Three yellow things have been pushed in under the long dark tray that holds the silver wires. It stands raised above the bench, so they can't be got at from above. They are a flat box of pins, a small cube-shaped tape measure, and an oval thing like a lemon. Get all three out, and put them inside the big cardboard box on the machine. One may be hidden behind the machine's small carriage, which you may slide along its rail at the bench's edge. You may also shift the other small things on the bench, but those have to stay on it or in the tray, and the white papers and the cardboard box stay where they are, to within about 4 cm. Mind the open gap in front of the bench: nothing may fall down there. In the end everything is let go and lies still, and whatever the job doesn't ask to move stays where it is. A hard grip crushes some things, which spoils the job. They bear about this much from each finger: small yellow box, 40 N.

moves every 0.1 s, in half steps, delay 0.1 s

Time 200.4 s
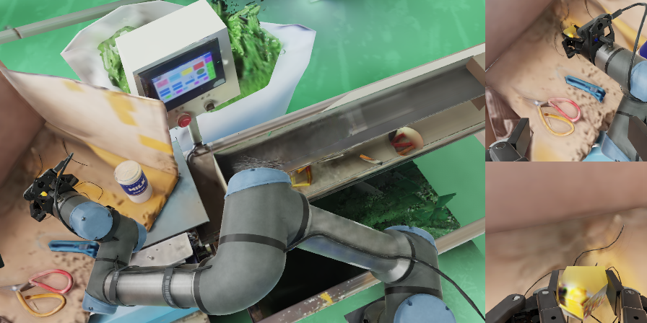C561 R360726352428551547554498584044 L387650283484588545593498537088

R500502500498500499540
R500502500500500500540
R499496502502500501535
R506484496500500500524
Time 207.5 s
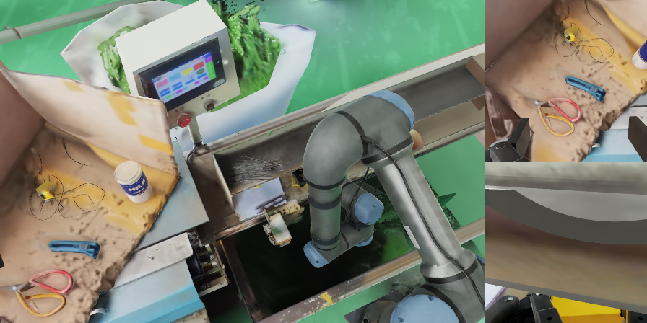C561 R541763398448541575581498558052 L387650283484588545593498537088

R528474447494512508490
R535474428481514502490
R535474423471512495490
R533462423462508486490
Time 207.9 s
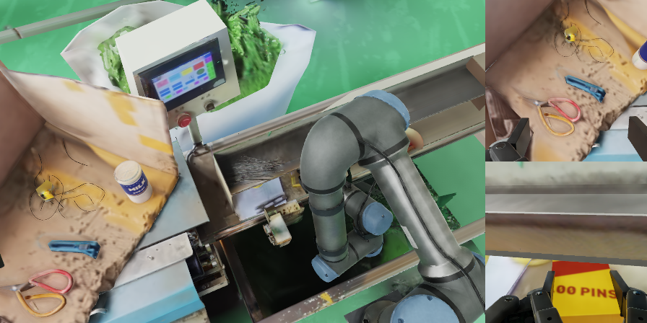C561 R546758388452546575585504553052 L387650283484588545593498537088

R528458427459508483490
R519454438464504483490
R512458448470504483490
R507462461479502488490
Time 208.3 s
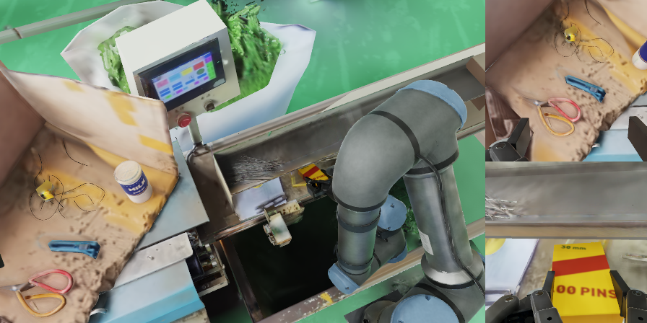C561 R551751375461567563588507548052 L387650283484588545593498537088

R505464467483502490490
R502464472484500492490
R498460472486500493490
R495452473488500492490
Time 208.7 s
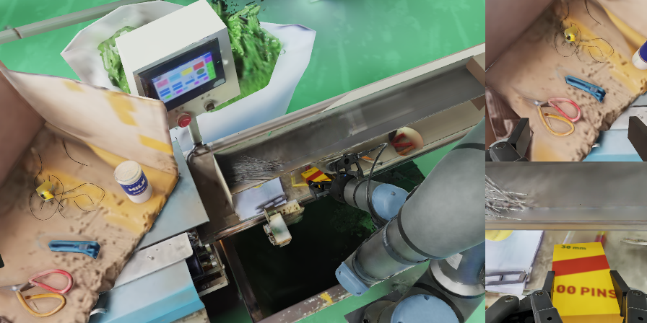C561 R552744369466577554589506546052 L387650283484588545593498537088

R492448474490500493490
R488440474490500493490
R483438474492500494490
R469430481495496496490
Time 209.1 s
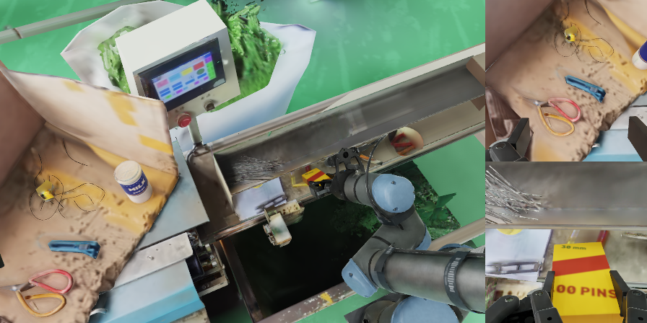C561 R550734364470582548589505546052 L387650283484588545593498537088

R461426488499492497490
R441426503504486497490
R429432510507482499490
R398436513513478502490
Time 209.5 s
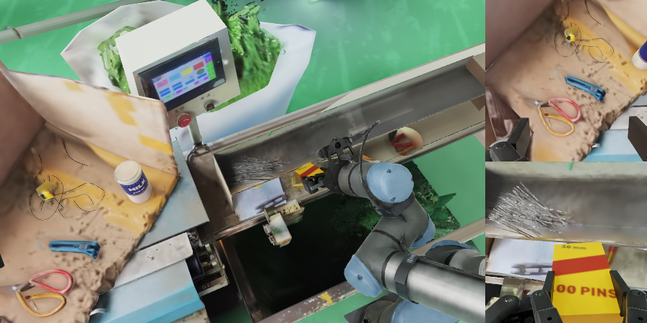C561 R542721362469583547586504551052 L387650283484588545593498537088

R378436510514474502490
R359440492516474503490
R357444480513476504490
R357448460511482505490
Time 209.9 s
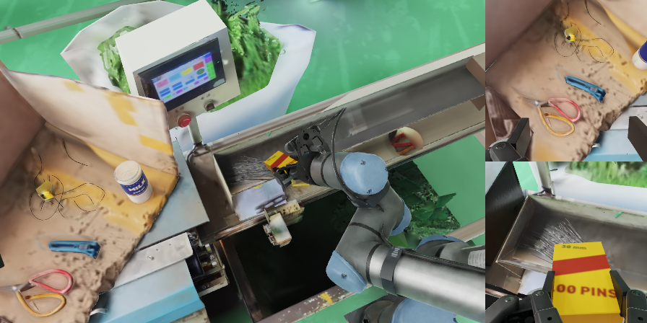C561 R519709363460578548577500564052 L387650283484588545593498537088

R358448454509484504490
R360452444509486504490
R361454442506484505490
R363456439506486505490
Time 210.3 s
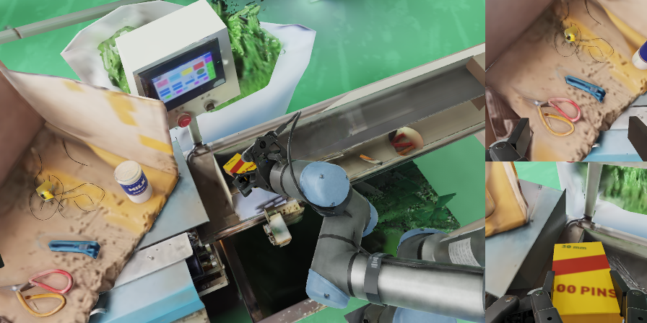C561 R493700354452573548570498572052 L387650283484588545593498537088

R364454437506486505490
R362456436508484506490
R360456440508482506490
R356460449507482508490
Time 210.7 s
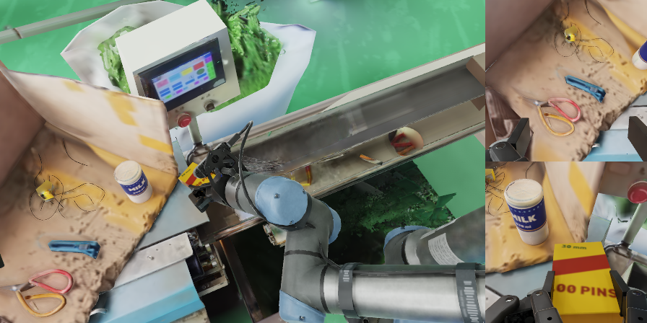C561 R468691342445569546562497578052 L387650283484588545593498537088

R353462456507482508490
R350474466507482508490
R347484471507480508490
R345504481505480507490
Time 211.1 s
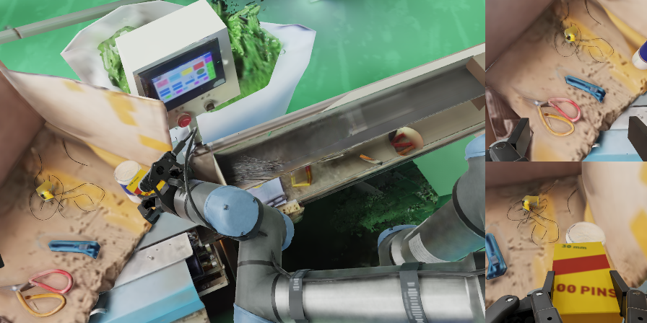C561 R440685335436564542553497585052 L387650283484588545593498537088

R343516485502482505490
R347538491498484504490
R351550495494486504490
R357568502492488503490
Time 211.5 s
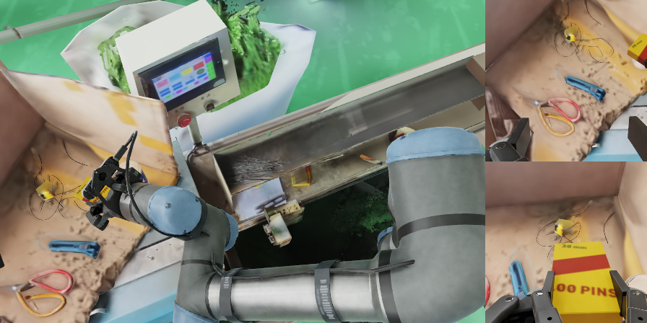C561 R412688332429561535543498590052 L387650283484588545593498537088

R361572504492490503490
R362578505494490504490
R364580501495490506490
R366578489499490506490
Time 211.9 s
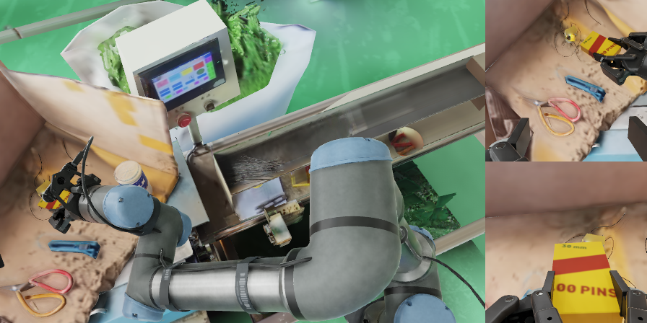C561 R386701332425561527536503593052 L387650283484588545593498537088

R367576476505490504490
R383570466510492503490
R402570464510492503490
R436568471508496502490
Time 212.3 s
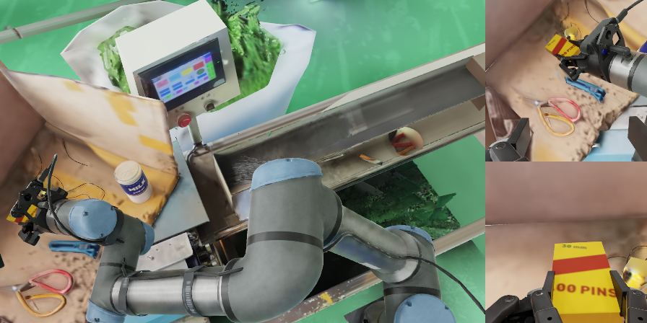C561 R362714328422557524531502595052 L387650283484588545593498537088

R459570480506496501490
R484558492
R493546497
R500524500
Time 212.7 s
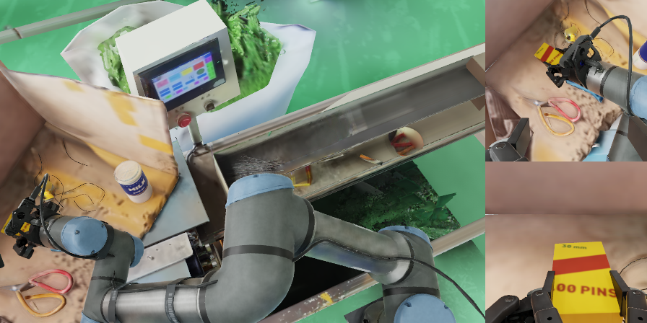C561 R355725325421556525529498596052 L387650283484588545593498537088

R500514500
hold
hold
hold
R500502500500500500536
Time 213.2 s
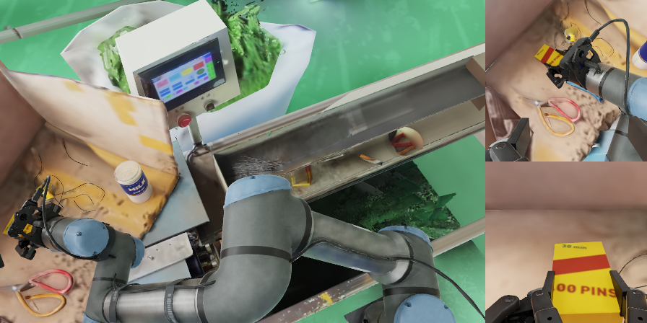C561 R355727325421556525529498596052 L387650283484588545593498537088

R500500500500500500536
R500500500500500500536
R500500500500500500527
R507488499500500500515
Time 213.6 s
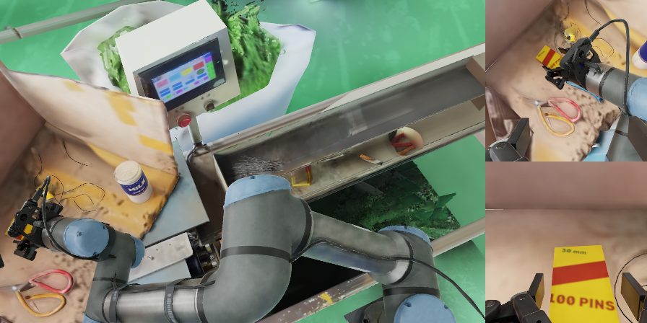C561 R355727325421556525529498596078 L387650283484588545593498537088

R513476495
R528452491
R536436489
R562444492498496499500
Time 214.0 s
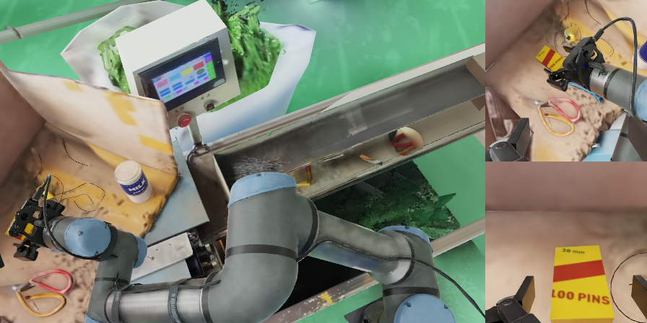C561 R359722324421556525529498596087 L387650283484588545593498537088

R579462493498492499500
R612480494496488494500
R629486491495488491500
R646490483495494487500
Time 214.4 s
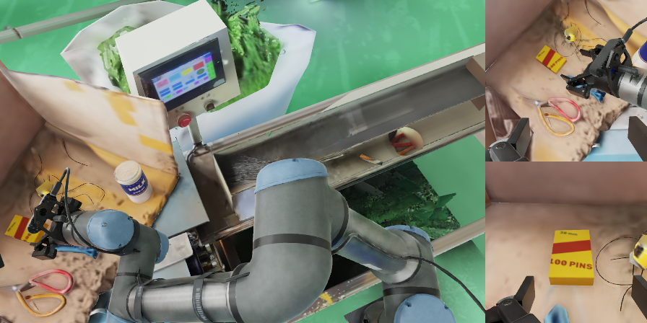C561 R375717322422559520524499597087 L387650283484588545593498537088

R647490475494500484500
R648490469495512482500
R646492468495522482500
R647496480495530482500
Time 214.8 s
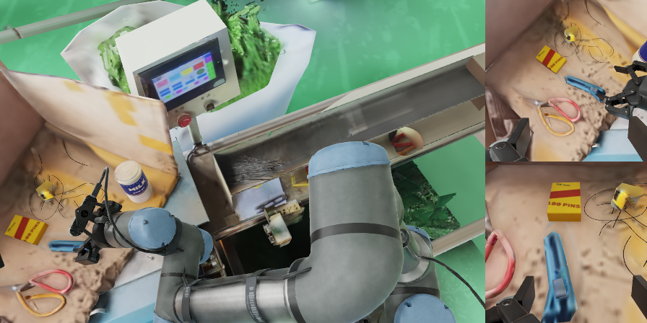C561 R402716318429568519526500597087 L387650283484588545593498537088

R650498492493534483500
R651498508492536485500
R651500513492538485500
R651500519492538485500
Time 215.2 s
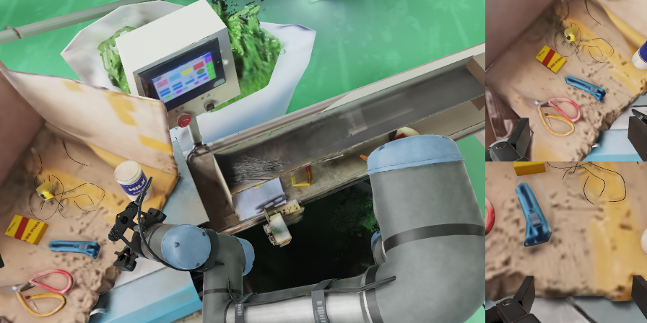C561 R430717317442576530546500589087 L387650283484588545593498537088

R650502521492536485500
R651504524489536486500
R651506524488536488500
R648510524487538489500
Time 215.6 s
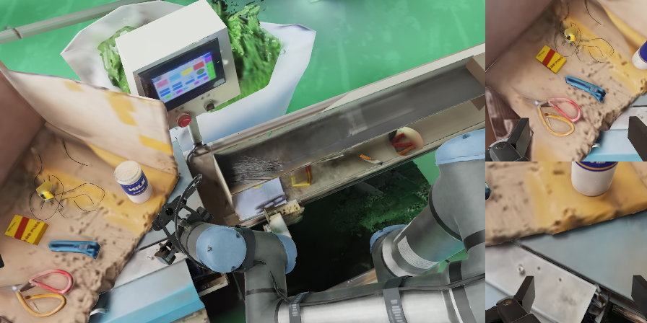C561 R458718321458583537566499576087 L387650283484588545593498537088

R646514524488538488500
R631528518489538490500
R616540513489534490500
R586568506490532493500
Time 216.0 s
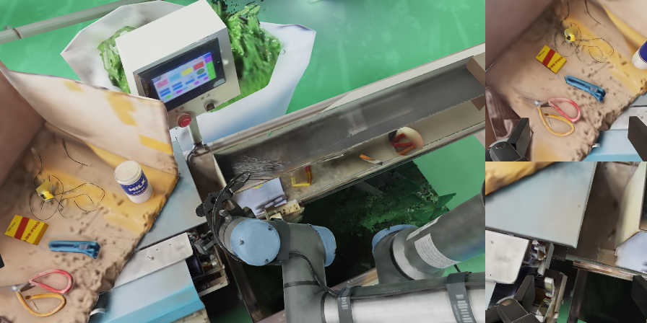C561 R483722325474588539582499558087 L387650283484588545593498537088

R566586501492530494500
R536602495495526496500
R517602493497520496500
R505590494498510499500
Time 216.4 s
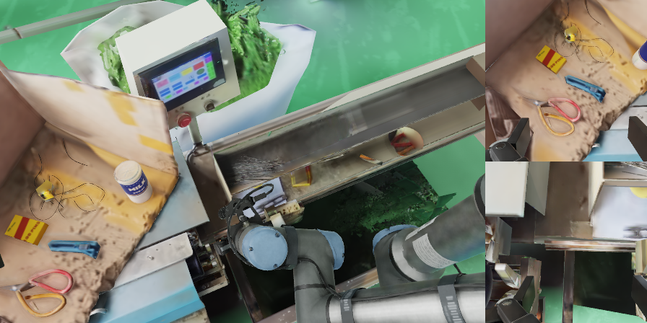C561 R494738325484591538591498542087 L387650283484588545593498537088

R507576499
R506554501
R504540502
R502518501
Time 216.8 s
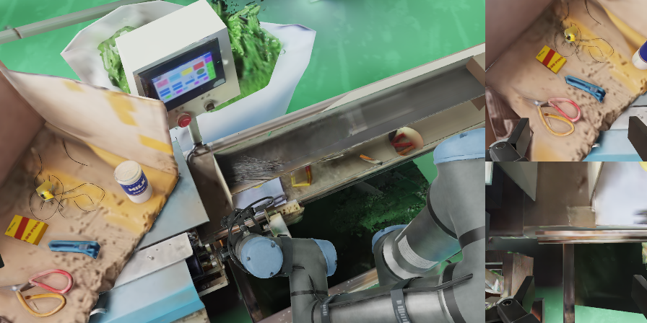C561 R495751324485591538592498540087 L387650283484588545593498537088

R502508501
hold
hold
R510500503
R517498506
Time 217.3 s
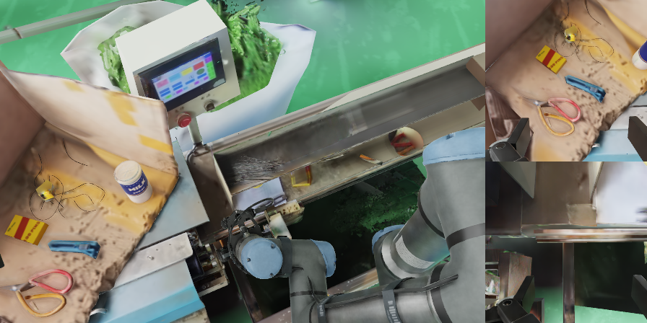C561 R495752324486591538592498540087 L387650283484588545593498537088

R532498513
R539496516
R553498523
R562496528
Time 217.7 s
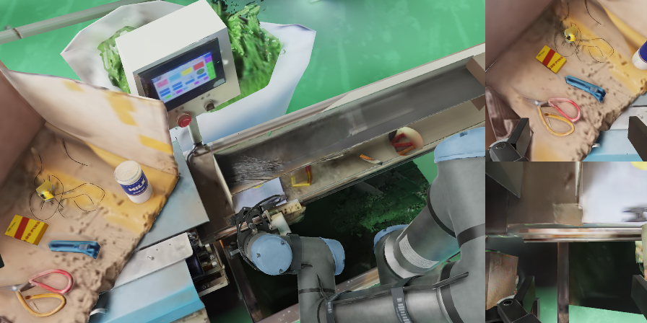C561 R501752327486591538592498540087 L387650283484588545593498537088

R571498532
R574496531
R572498530
R570496529
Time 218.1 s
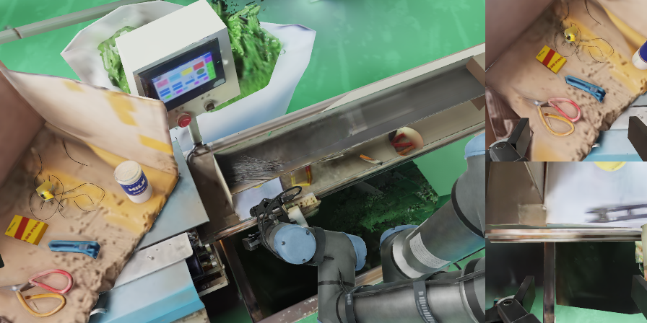C561 R514752332486591538592498540087 L387650283484588545593498537088

R560498527
R555498524
R544498519
R541498517
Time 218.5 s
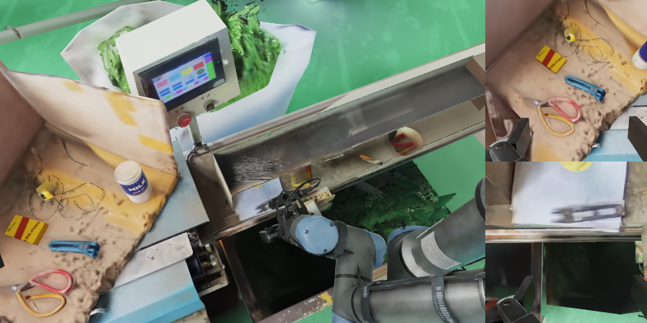C561 R525752337486591538592498540087 L387650283484588545593498537088

R530498512
R524498509
R512498503
R505498503
